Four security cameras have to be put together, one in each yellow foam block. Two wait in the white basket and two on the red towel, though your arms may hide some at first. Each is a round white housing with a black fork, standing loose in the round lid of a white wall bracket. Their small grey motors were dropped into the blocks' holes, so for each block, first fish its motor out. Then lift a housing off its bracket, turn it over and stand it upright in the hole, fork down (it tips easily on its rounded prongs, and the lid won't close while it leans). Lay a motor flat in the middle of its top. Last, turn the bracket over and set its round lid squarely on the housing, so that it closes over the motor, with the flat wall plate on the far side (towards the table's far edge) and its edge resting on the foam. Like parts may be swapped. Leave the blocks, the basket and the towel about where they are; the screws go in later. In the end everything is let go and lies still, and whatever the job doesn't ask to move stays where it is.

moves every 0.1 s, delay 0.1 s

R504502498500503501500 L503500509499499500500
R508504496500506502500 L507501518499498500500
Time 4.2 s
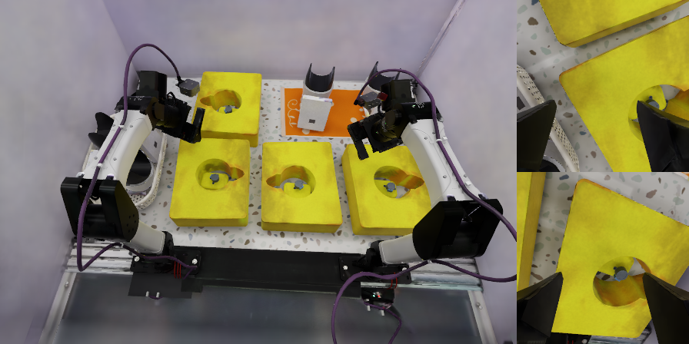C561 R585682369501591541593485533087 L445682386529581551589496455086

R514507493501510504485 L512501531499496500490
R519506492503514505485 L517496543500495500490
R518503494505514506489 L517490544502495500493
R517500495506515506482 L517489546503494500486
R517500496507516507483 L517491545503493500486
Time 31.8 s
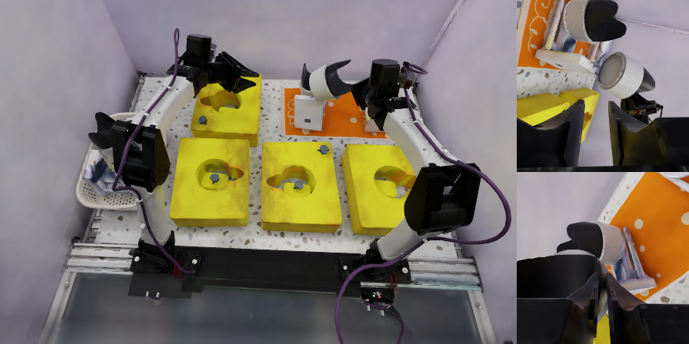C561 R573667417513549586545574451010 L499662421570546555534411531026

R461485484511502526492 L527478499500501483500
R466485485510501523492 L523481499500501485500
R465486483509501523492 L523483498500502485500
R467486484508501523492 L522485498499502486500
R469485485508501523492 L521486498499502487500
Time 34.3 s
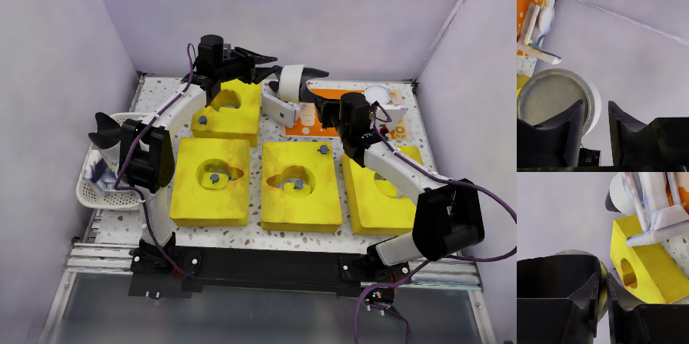C561 R546667405492536593498593464010 L513650422580521556500407535026

R500507500 L500503501
R500507500
R500506501
R500505501
R500505501
R500505501
R500505501
R500505501
R500504500
R500504500
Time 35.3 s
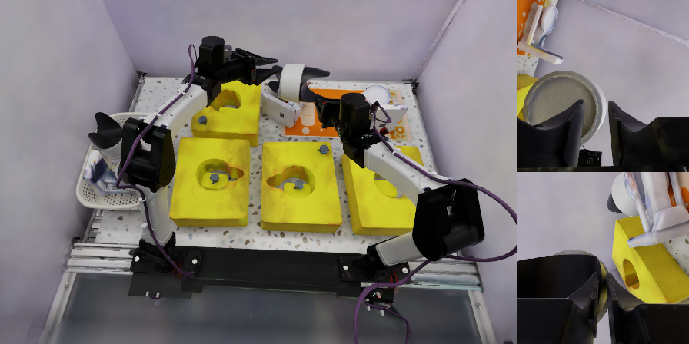C561 R546667405492536593498593464010 L513651422580522555501407536026

R500502500
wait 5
L505497499
L509496499501499499500
L510495499
L512495498
L512495499
L510495500
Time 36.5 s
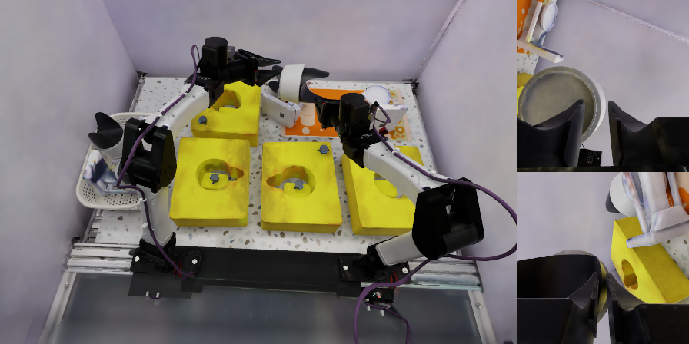C561 R546668405492536593498593463010 L516651421581522555501407537026

L510494501
L507497501
L505500501
L503500501
L502501501
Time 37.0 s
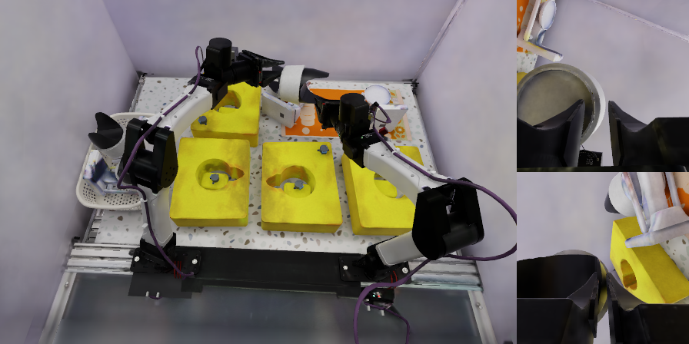C561 R546668405492537593498593463010 L518651420581522555501407536026

L502502501
L502502500
L502501500
L502501500
hold
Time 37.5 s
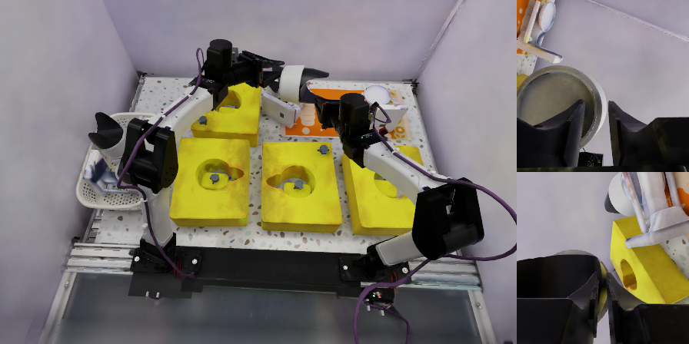C561 R546668405492537593498593463010 L518652420580521556500407536026

L501498500
L501498499
L501498499
L501499499
hold
L501499499
hold
L501499499500501500474
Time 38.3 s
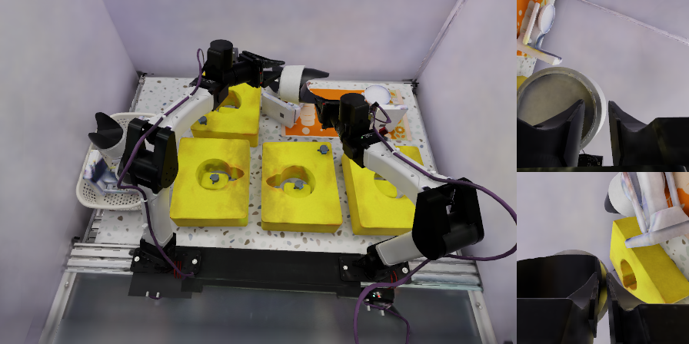C561 R546668405493537593498593463010 L518652421580521556500407536026

L501499499500501500474
L501499499500501500484
L501499498501501500493
hold
hold
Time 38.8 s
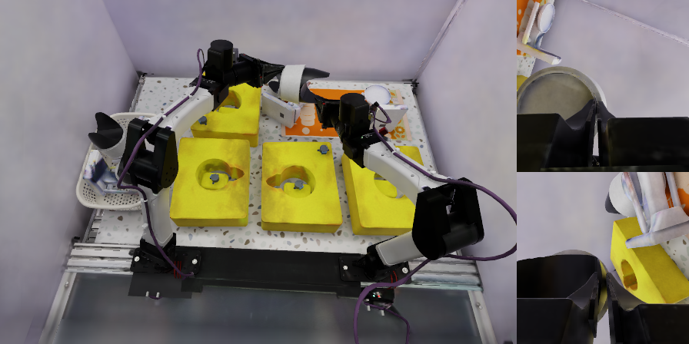C561 R546668405493537593498593463010 L518652421580521556499407536003

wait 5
R499500500500500500528
R499500500500500500528
R500500500500500500524
R501502500 L498496501
R501503500 L496495503
R501503499 L496495503
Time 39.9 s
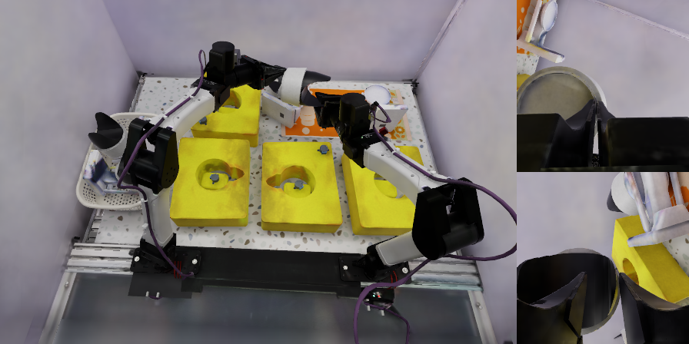C561 R545667405492536593498593464036 L519653419581522555501406535003

R501502499 L496495503
R507500493 L496495503
R513498487 L497495503
R521494477 L491496504
R528493468 L483497505
R530493463498499498500 L474499508
R526498462497497497500 L469501509
R507510464495491492500 L466503508503498505498
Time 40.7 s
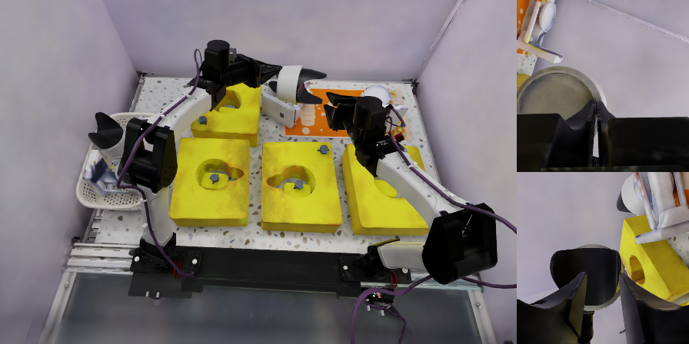C561 R552659398492531595496595469036 L515652421581521556499407536003

R490523467492486488500 L467504506505499509498
R475533476491483486500 L472504503508498515498
R467539482490482485500 L475503501510498520498
R461540487491481485500 L480497499512497524498
R461541492492482485500 L481489499515496526498
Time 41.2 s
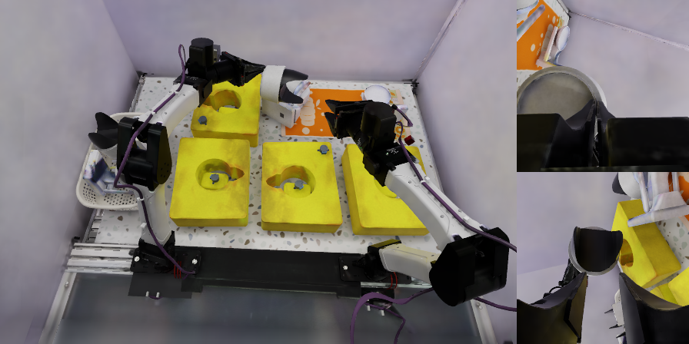C561 R548659390482533593509594468036 L504657426576527559509405531003

R463538497493483485500 L482480500517496527498
R464530499495484487500 L481477500518495527498
R463523502498484488500 L481478500517495528498
R464521503499485489500 L480482499515495528498
R464521504499485489500 L480484498514495529498
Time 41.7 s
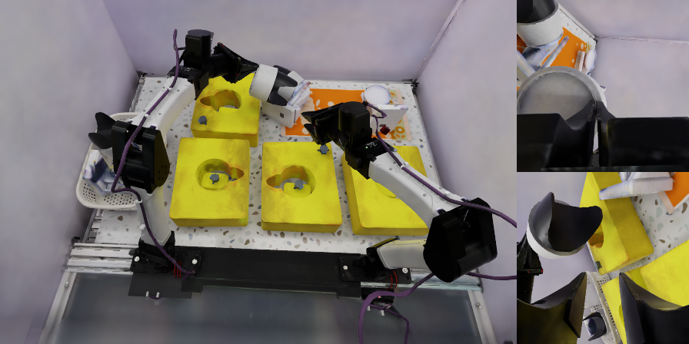C561 R534671390470544584529589464036 L498655428565535567534407515003

R464520507500486490500 L482483497514496530498
R465517510501487492500 L483481496514496530498
R467517512501488493500 L483478495514497530498
R472515512501490494500 L482478495514497530498
R475512511502491495500 L480479496513496530498
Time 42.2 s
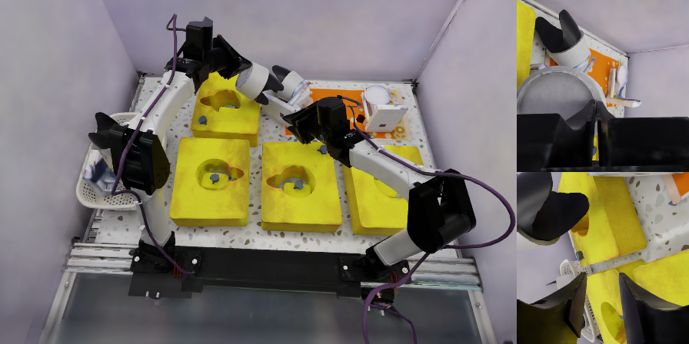C561 R522679394463550578543584466036 L492654429551543575561421504003

R483506507502494496500 L479481497513496531498
R489502503502495498500 L479482497512496531498
R494500500502497499500 L479487499511497532498
R496500499501497499500 L479490500510497532498
R496501499 L479498503509497533498
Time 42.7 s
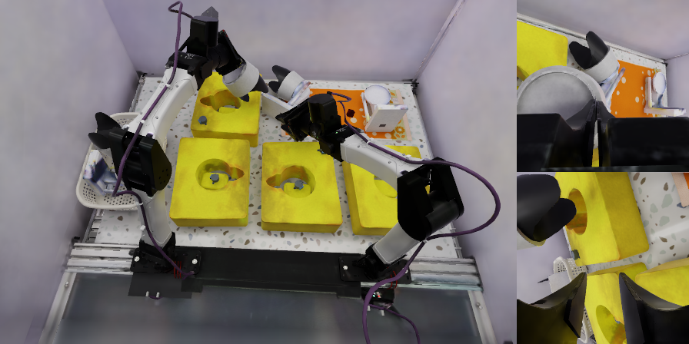C561 R518681396461551577547583469036 L487653430536546581582443496003

R496502499 L479507506507497533498
R497502499 L480514507505496532498
R497502500 L482518509503496529498
R498502500 L485522509502496526498
L488521508500497520498
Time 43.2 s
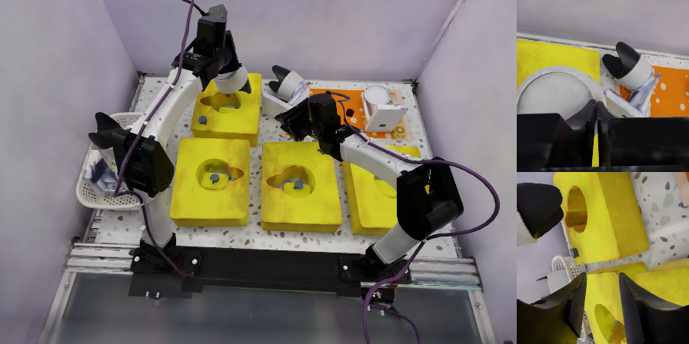C561 R517681396459551576548583470036 L482654432521547586595471493003

L490520508500497517498
L491518508500498516498
L492518508500498515498
L493520507500498515498
L495518506500498513498
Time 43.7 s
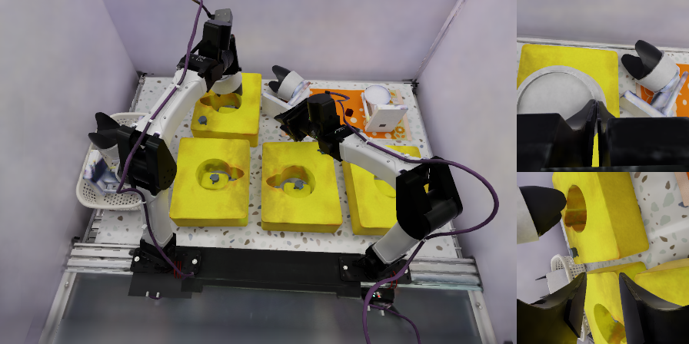C561 R517681396459551576548582471036 L480657433513548587599484494003

L494518505500498513498
L494519506499497513498
L494520505499497512498
L495519505498498510498
L496515503498498509498
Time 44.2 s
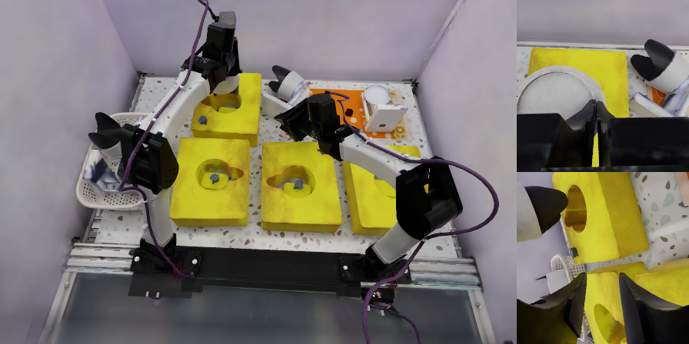C561 R517681396459551576548582471036 L479660435509548587600492494003

L496513502499498508498
L497512502499498507498
L497511502499498507498
L498511502499499505498
L498510501498499504498
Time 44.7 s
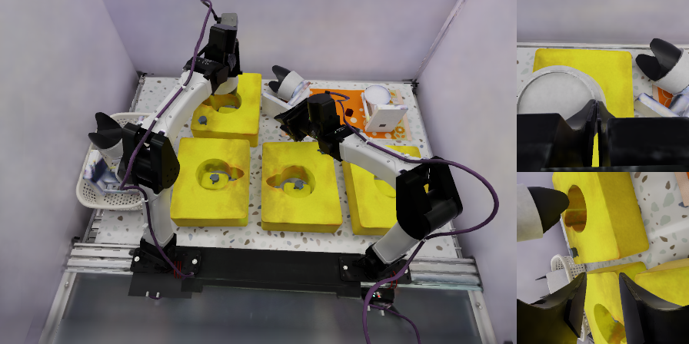C561 R517681396459551576548582471036 L479661435506548588600496495003

L498506500
L498501500
L499499499
L500498499
L500498499
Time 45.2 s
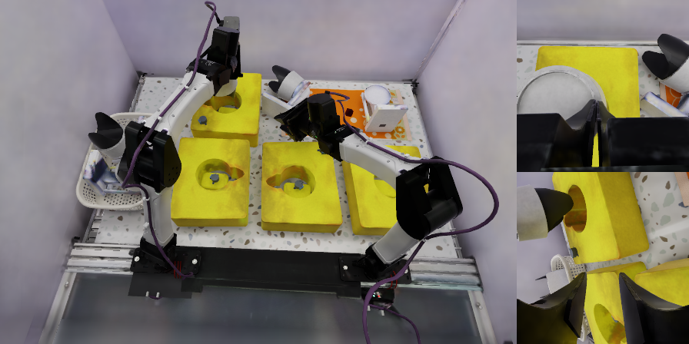C561 R517681396459551576548582471036 L478664436504549587600500496003

L500498499
L500498499
L500498499
L500498499
L500498499
L500498499
L501498500500500498498
L501497502499500497498
L502497503499501495498
L502496505499501494498
L501497505500500495498
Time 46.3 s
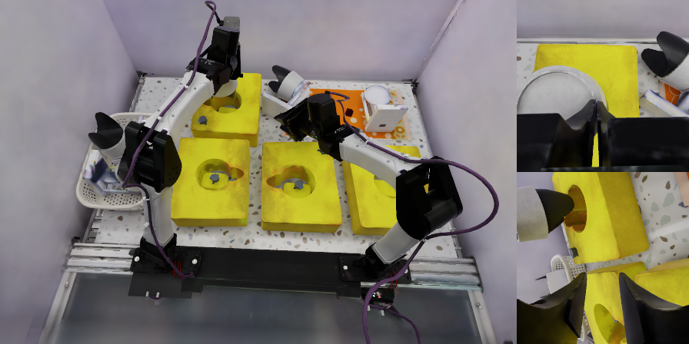C561 R517681396459551576548582471036 L479663435505550586600499495003

L501499505500500496498
L499500504
L499500504
L498500504
L498500505
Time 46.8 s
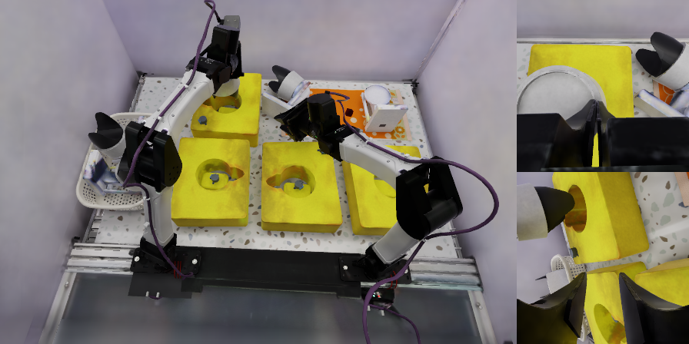C561 R517681396459551576548582471036 L480663435507550586600496494003

L498499504
L498498504
L499498502
L500497500
hold
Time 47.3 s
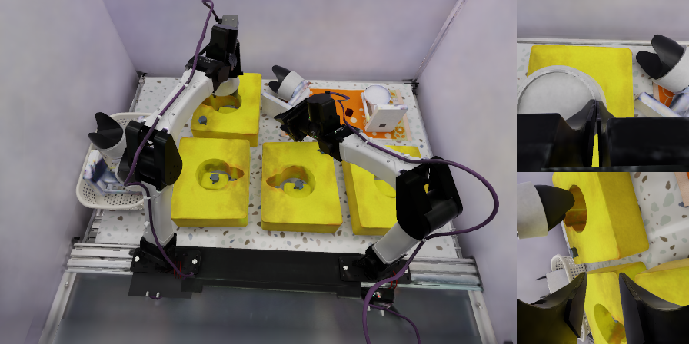C561 R517681396459551576548582471036 L479663436507550586600495495003

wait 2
L500504501499500500498
L500509502498500501498
L501517504497500501498
L501525505495500502498
L501529505494500502498
L501528504495500502498
L501519503496500502498
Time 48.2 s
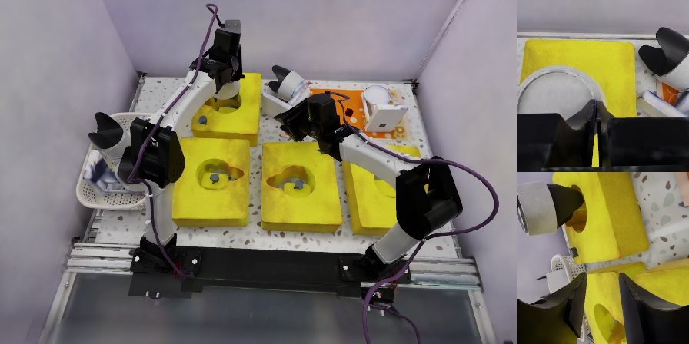C561 R517681396459551576548582471036 L480670438507554584600496495003

L500514502497500501498
L500513501497500501498
L500512501
L500512501
L499512501498500501498
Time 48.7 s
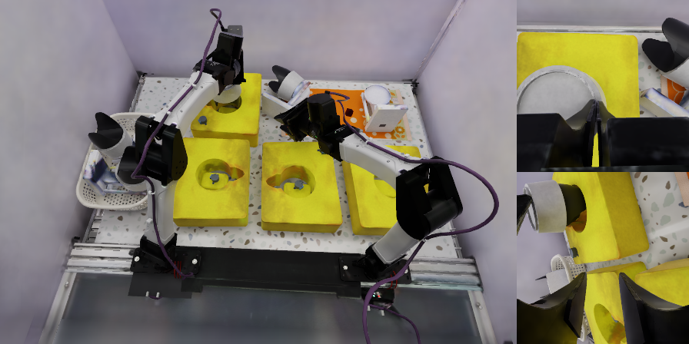C561 R517681396459551576548582471036 L480674438506557582600497495003

L500511501
L500512501498500501498
L500513501497500502498
L500513501497500502498
L500512501
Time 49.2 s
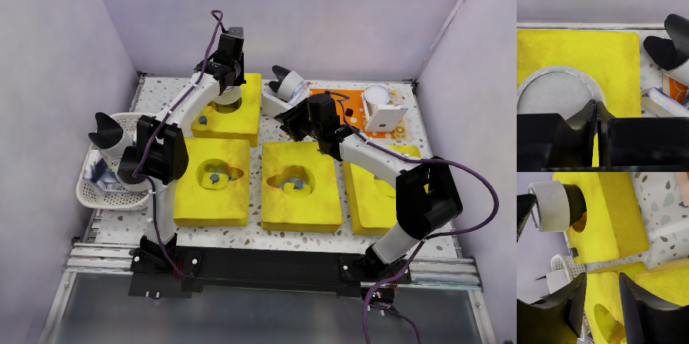C561 R517681396459551576548582471036 L480677439506558581600497495003

L500511500
L499509500
L499508499
L500509499
L499508499
L499508499
L499508499
L500508499
L499508499
L499507499
L500506499
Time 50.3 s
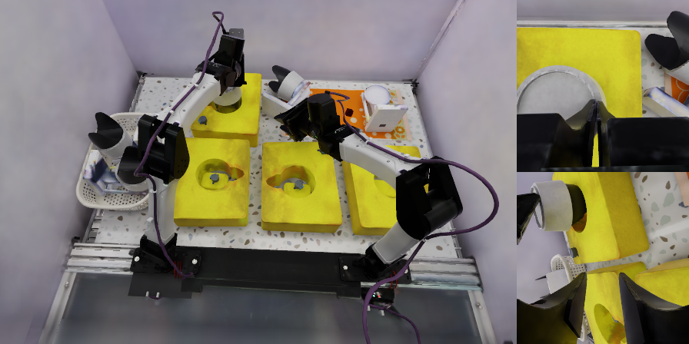C561 R517681396459551576548583471036 L480678439506559581600498495003

L500505500
L500504500
L499502500
hold
hold
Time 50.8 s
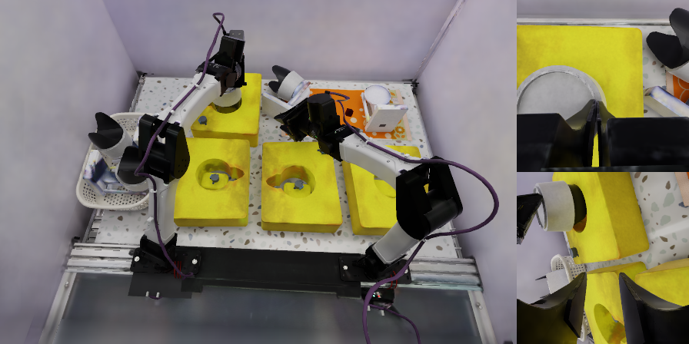C561 R517681396459551576548583471036 L480679439505559580600498495003

hold
R499499502501498498500 L500501500500500500514
R499498505502496496500 L500501500500500500511
R498496510504492492500 L500501500500500500509
R498499514506489488500 L499502498
R499505516506485483500 L499498497
R501511517506483480500 L499494496500500500500
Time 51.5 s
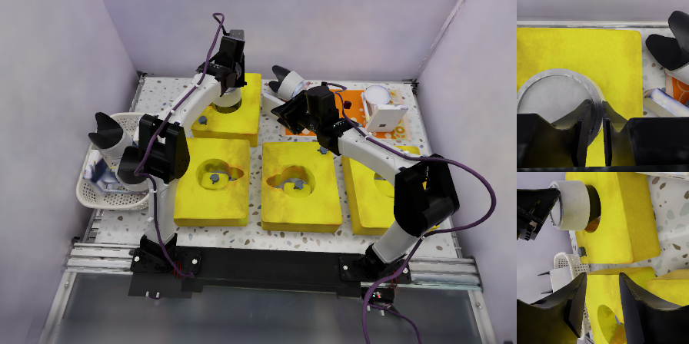C561 R514676400456547576552583480036 L481679439506558581600498495013

R504514519506481478500 L500487496
R504516519507480478500 L499483496502500499500
R504518517507479477506 L499473494504500498500
R504519516507479477506 L499463493506500498500
R504518515508478477506 L499453491507500497500
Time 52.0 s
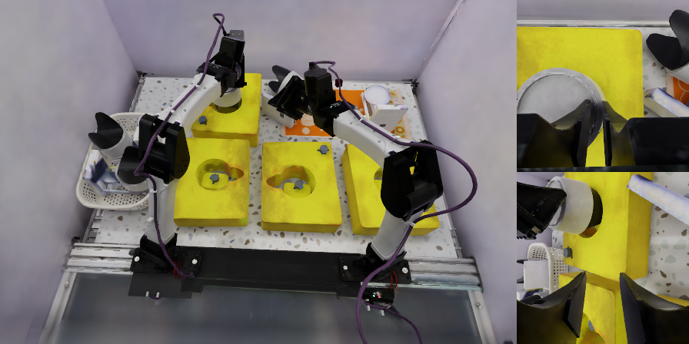C561 R513675409450548572570571501039 L480679439505558581600498495013

R505517515508478478500 L498444489509500496500
R506514515508478478500 L497440483509501496500
R507511514509479479500 L497439478509501496500
R508508513509480480500 L496452464504503497506
R510507510508481481500 L495468454499504499506
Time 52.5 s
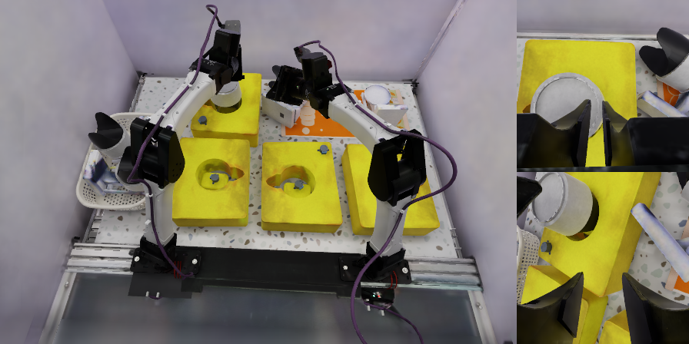C561 R512675417445550566580552528043 L479667437507552585600495495014

R510508507506484484500 L497481454496505500505
R511511507505485485505 L499493453493506501509
R511514507504486486505 L501502451491507501509
R510514509504486486500 L500509446489507501506
R510515506502489489500 L501504457492506501500
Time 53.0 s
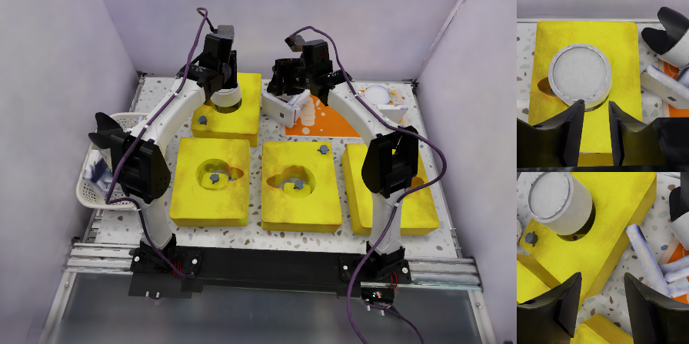C561 R512672423441551563581535547047 L475665423508557582600497493027

R510517506502489489500 L501502458493506500509
R511519507502488488500 L501503457493507500509
R511518511504487488500 L499511450490507500506
R510519508502489490500 L501505459492506500500
R511523506502489489500 L501505459492506500508
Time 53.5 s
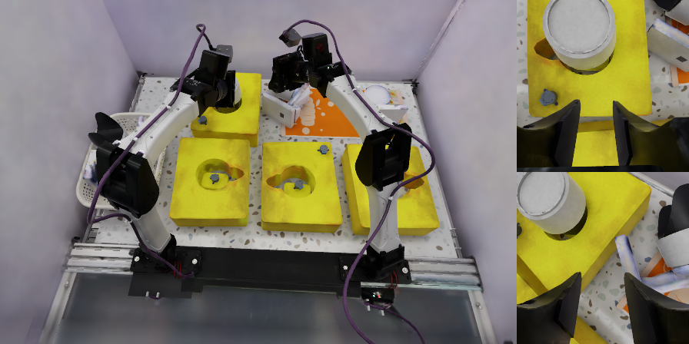C561 R513672427439552560577523559048 L473671409510565575599499488035

R510524507502488489500 L500508458492507500508
R509524510504487489500 L498515450490507501506
R509522507502489491500 L499510459492506500500
R509526504500490491500 L500508459492506500505
R508526503500490491500 L500510458492507500505
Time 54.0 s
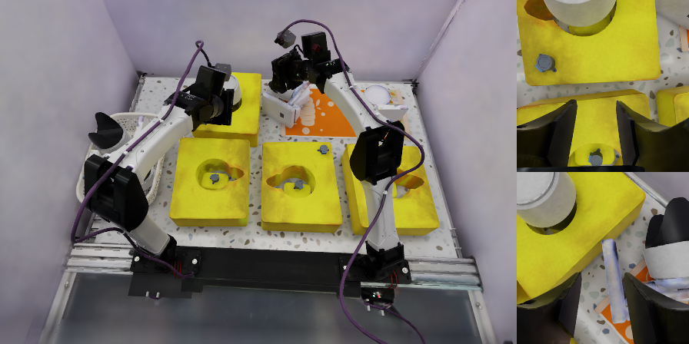C561 R514676431438555556572511569048 L470677397511571569599500484043

R506526505501489491500 L498516450489507501500
R507524502499491493500 L499511459491506500500
R507524501498492494500 L499510459491506500500
R508524500498493494500 L498512457491506500500
R507521500498494495500 L497517451489507500500
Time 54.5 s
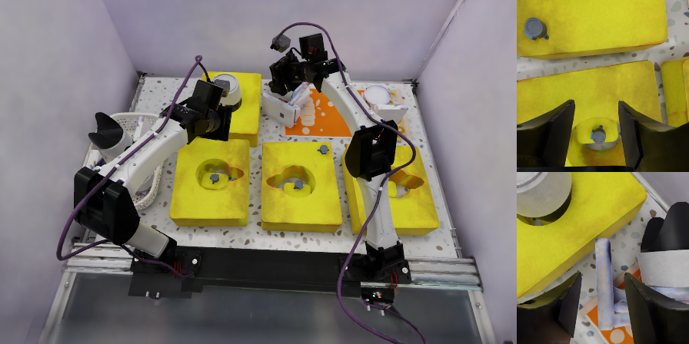C561 R514681434437557553566503575048 L468683385512577563598501480047

R507519500498495496500 L499511460491506500500
R507517498497496497500 L499508465492505500500
R507514498497497498500 L500507468493505500500
R507512497496498498500 L499510467492505500500
R507512497496498498500 L499508468492505500500
